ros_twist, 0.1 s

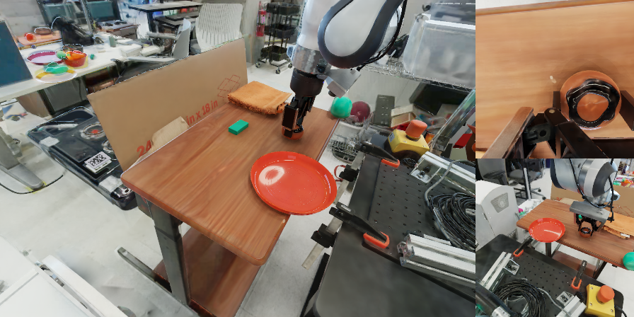R 536 -55 25, 1 0 -100, 0 100 0, 60. Camera 374 491 366, 40 -65 -65, -82 -57 7

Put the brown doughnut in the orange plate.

twist: {linear: {x: -0.067, y: 0.186, z: 0.076}, angular: {x: 0.00, y: 0.00, z: 0.00}}
gripper: {position: 0.020}
